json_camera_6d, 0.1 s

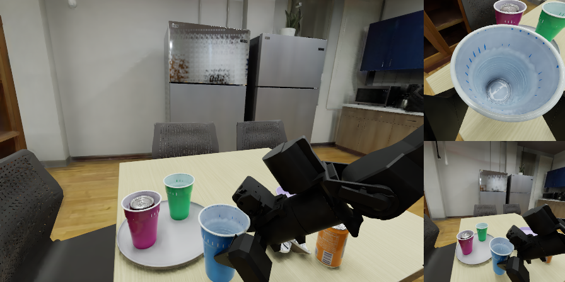R 30 185 376, -72 52 46, 40 -23 89, 73. Camera 393, 3 -96 -26
{"arm": {"position": [0.030, 0.185, 0.376], "rotation": [-0.564, -0.825, 0.045, 0.404, -0.228, 0.886], "gripper": 0.073}}

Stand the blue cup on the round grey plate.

{"arm": {"position": [0.023, 0.167, 0.380], "rotation": [-0.558, -0.828, 0.056, 0.425, -0.227, 0.876], "gripper": 0.072}}
